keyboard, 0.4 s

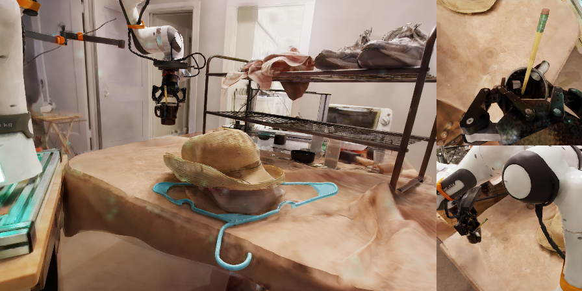R -202 95 972, 3 90 -43, -100 0 -6, 74. Camera 245, 2 23 97, 100 -7 0

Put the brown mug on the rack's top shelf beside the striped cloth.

> d22 r51 w7 q17 x40
